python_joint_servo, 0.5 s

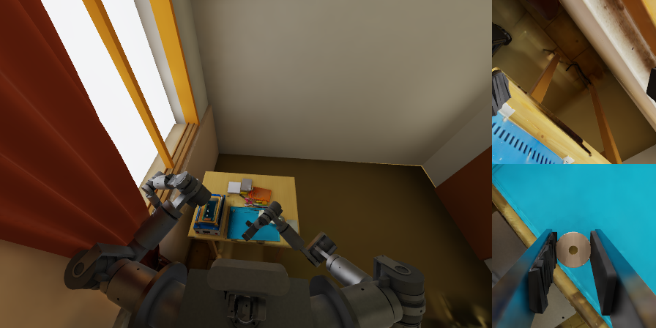R joints 137 -94 -127 -71 21 100 2, 387 5 66, 17 25 -95, 80 -60 -2, 22. L joints -15 110 -34 111 -84 52 -73, 415 533 131, 1 -1 -100, 65 76 0, 96. Camera -103 4 1277, 65 4 -76, 8 -100 1
right.servo_j([2.385, -1.636, -2.209, -1.242, 0.368, 1.741, 0.027])
right.gripper.move(0.022)
left.servo_j([-0.255, 1.925, -0.589, 1.931, -1.464, 0.915, -1.272])
left.gripper.move(0.096)

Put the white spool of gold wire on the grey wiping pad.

right.servo_j([2.247, -1.198, -1.982, -1.589, 0.515, 1.851, 0.047])
right.gripper.move(0.017)
